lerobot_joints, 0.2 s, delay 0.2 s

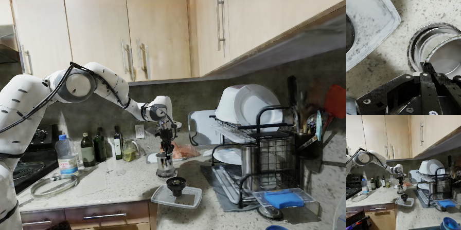R joints 1 29 4 -93 -2 121 21, 678 57 136, -1 0 -100, 27 96 0, 3. Camera 83 -651 481, 68 73 -11, 72 -69 -7
{"j1.pos": 1.3, "j2.pos": 28.9, "j3.pos": 4.0, "j4.pos": -93.3, "j5.pos": -2.3, "j6.pos": 121.5, "j7.pos": 20.9, "grip.pos": 4}

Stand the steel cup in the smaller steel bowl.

{"j1.pos": -0.2, "j2.pos": 28.6, "j3.pos": 4.9, "j4.pos": -93.7, "j5.pos": -0.3, "j6.pos": 122.2, "j7.pos": 17.6, "grip.pos": 0}
